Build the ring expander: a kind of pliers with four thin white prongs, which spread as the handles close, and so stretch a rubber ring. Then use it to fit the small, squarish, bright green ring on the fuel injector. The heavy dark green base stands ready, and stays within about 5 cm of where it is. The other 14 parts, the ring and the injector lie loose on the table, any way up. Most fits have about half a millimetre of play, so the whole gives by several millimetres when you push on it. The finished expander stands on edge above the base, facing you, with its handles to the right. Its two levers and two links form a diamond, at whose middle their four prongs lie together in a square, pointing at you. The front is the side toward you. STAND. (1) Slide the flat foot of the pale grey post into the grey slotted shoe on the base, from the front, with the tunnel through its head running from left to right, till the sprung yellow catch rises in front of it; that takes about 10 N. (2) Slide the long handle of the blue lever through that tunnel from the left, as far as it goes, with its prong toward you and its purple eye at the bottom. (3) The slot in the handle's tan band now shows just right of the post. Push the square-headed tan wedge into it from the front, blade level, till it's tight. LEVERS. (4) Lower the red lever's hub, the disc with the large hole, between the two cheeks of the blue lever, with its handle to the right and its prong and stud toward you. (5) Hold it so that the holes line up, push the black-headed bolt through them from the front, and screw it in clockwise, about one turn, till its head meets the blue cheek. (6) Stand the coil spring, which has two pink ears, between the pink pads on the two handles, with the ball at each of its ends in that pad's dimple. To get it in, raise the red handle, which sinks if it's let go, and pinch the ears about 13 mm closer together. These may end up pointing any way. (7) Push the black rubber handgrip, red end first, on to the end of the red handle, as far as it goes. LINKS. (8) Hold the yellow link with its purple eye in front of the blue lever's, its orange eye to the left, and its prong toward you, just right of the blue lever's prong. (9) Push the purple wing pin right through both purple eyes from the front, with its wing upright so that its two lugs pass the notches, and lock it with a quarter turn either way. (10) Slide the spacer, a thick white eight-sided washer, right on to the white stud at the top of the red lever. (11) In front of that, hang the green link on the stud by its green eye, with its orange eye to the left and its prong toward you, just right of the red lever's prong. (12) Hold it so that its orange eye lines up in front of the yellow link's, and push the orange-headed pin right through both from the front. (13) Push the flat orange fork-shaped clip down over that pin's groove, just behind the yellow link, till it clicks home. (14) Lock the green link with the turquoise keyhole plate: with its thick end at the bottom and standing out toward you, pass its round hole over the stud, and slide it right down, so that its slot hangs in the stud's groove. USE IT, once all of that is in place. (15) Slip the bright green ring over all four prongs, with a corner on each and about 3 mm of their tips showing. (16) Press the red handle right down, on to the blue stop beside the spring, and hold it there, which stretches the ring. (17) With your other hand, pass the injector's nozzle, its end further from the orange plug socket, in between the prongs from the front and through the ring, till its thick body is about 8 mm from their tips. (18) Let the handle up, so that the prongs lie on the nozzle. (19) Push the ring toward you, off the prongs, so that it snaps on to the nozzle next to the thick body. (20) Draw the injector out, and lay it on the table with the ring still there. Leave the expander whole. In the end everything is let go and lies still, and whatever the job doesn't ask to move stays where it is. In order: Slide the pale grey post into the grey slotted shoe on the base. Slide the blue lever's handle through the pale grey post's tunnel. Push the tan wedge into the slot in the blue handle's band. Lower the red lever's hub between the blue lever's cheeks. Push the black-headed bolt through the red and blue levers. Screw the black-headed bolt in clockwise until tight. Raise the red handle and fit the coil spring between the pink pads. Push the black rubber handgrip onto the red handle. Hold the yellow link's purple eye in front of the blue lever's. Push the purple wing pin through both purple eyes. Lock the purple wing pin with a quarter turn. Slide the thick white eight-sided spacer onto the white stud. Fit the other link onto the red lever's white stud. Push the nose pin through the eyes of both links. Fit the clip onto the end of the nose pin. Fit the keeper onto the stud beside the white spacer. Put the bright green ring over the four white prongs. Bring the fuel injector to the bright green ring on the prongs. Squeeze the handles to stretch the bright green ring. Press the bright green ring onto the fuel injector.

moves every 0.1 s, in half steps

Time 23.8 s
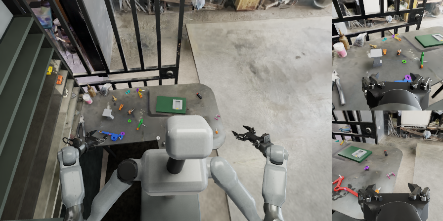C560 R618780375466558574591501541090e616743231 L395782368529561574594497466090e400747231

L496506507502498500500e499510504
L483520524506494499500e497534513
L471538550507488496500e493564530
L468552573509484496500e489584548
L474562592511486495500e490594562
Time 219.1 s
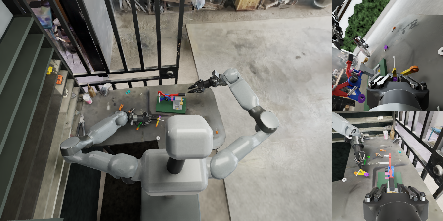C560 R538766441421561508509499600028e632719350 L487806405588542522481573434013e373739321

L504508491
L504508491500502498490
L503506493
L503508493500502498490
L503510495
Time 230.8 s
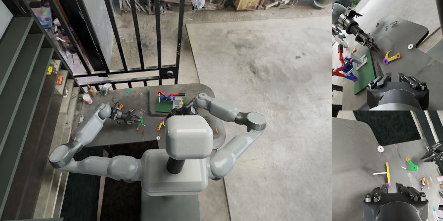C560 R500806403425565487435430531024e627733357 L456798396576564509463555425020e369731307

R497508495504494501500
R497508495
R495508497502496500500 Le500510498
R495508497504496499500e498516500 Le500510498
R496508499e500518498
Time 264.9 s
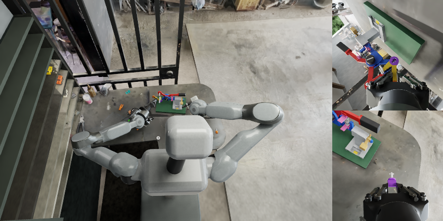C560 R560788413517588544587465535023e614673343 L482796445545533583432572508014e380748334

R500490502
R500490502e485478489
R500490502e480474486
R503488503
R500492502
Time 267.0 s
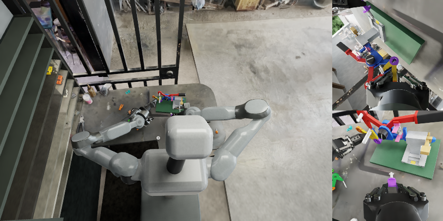C560 R508807409458582539590532530023e617698359 L482796445545533583432572508014e380748334

R378520489492516563490e525624527
R400504503494522563490e526626514
R427498513495526559490e527624500
R456492525498528554490e526618490
R483490533501532549490e526610478
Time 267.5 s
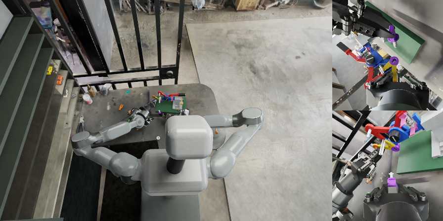C560 R487803415431550552564575513024e623727361 L482796445544533583432572508014e380748334

R509494537504534542490e524600472
R526498533504532536490e521586466
R540502530505528530490e520572462
R547502526505526523490e518560463
R546506520506522517490e515548468
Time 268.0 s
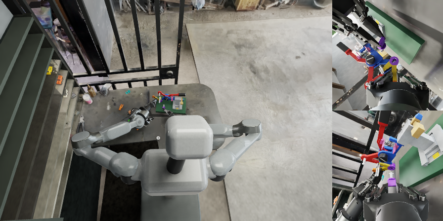C560 R495800424437526573543590505024e627745354 L482796445544533583432572508014e380748334

R535506510505516511490e511534477
R524506505501510506490e507518486
R509502502e503508493
hold
hold
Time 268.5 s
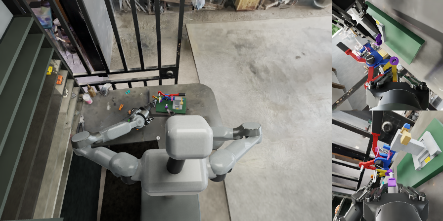C560 R499801426440523577539592503024e628750351 L482796445544533583432572508014e380748334

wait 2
R490500502501498504490e496508501
R467504508499492515490e488530501
R444512513496488528490e477558499
R441514522495490538490e468578495
R453514525494494543490e466584487
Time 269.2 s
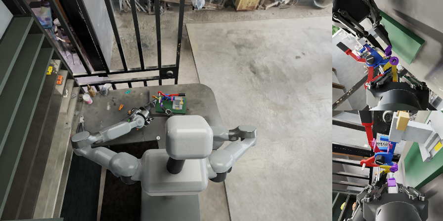C560 R488800429431508572517598505024e625760350 L482796445544533583432572508014e380748334

R473514525493498539490e470574485
R487514515494500526490e478550487
R496510507496500511490e490524494
R496502501
hold
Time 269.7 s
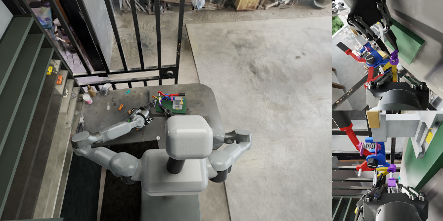C560 R486802432430500571502600502024e621769348 L482796445544533583432572508014e380748334

R496498499
R495500497
R497500497
R498500499
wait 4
R502500500
R502502500496498501490
R503502505
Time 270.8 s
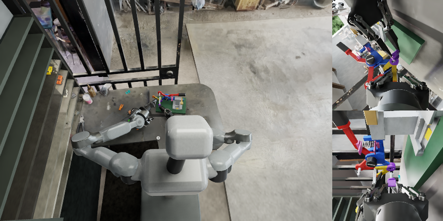C560 R485802432429500570501600500024e621770347 L482796445544533583432572508014e380748334

R507498513
R505500513e501514485
R502500510e500518484
R504504507
R501504506
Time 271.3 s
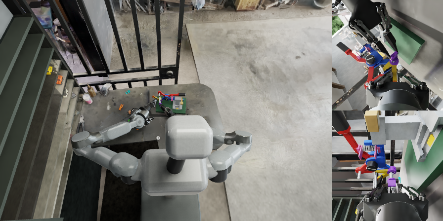C560 R486802434429500571501600500024e621771346 L482796445544533583432572508014e380748334

R500502510
R500500510
R500498510e498512492
R501500512e498514490
R503500512
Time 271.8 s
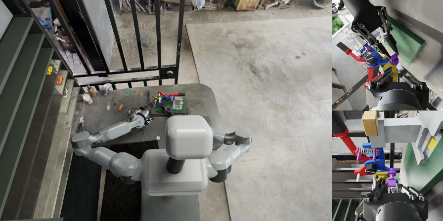C560 R486802437429501570501600500024e620773345 L482796445544533583432572508014e380748334

R503500512
R501500512
R501498514
R501498514
R503498512e496512493
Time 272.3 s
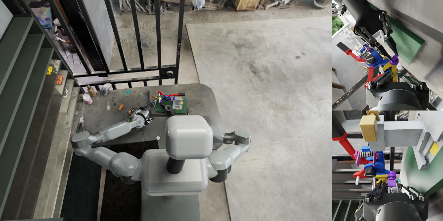C560 R487802439429501570501600500024e620773345 L482796445545533583432572508014e380748334

R505498511e498514490
R506498509
R506498509
R506498507
R506498507
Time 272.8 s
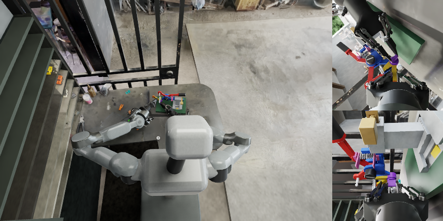C560 R487802440429501570501600500024e619775344 L482796445545533583432572508014e380748333

R503498505
R503498505
R505498505
R503498505
R503498505
R503498503
R500500502 L500500500498500500514
R500500500 L500500500498500500510
R500500500500500500514 L495496489500500500507
R500500500500500500509 L491490479
R500500500500500500507 L492488473
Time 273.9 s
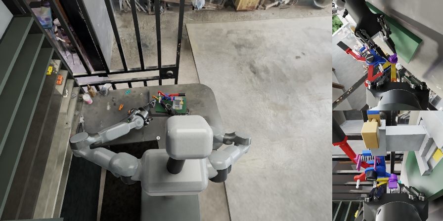C560 R488802441429500571501600500031e620775344 L480795443544533583431572507023e378747331

R494504493 L496492476
R501504485e505508486 L495492477
R508504480e511506479 L492492475
R513504476 L492490473
R513504478 L493490471
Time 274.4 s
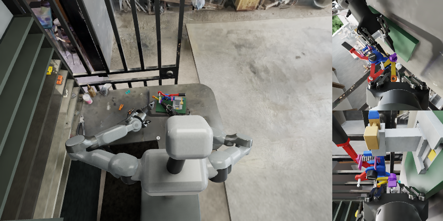C560 R490802439429501571501600500032e621775341 L477793438544533584431572507023e376744326

R512500481 L494492475
R513498478 L495490477
R514496474 L495488477
R518498471 L495484477
R518498473 L497482478
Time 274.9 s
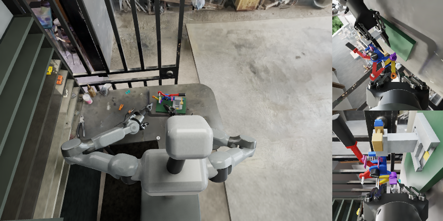C560 R494801434429500571501600500032e626772338 L474790432544534583431572507023e373741320

R512500481 L498486484
R515484478 L503478487500500498500
R520466471 L503466485499500496500
R522474470 L507474486502500491514
R521490475 L510494489502498489514
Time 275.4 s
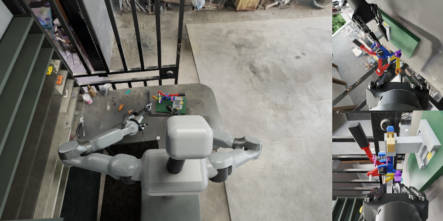C560 R499796429429500570501600500032e631768334 L474785430544531584433574507027e372739316

R521500475 L513510487498498490509
R520500473 L515510486498500490500
R518500473 L516508488500500490500
R518502473e516490472 L514510489500498490500
R513502476e513494476 L512508489498498492500
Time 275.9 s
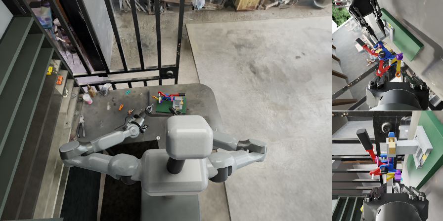C560 R505796424429501571501600500032e635764328 L476787427544527585440580505036e372741317

R513502476 L514510489498500492500
R514500474 L514510491500500490500
R518502473 L514516491500498490500
R518504473 L513516493498498490500
R518504471 L514516491497500488500e505526497
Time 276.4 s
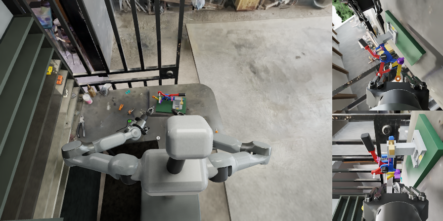C560 R510795420429500571501600501032e639761324 L478789425545523586448585504036e373744318

R518504471 L511514493499498488500e505528495
R516504472 L509514494500498490500
R514504474 L514518497501498485500
R511504477 L515524501500496482500
R508504480 L515530501498496482500
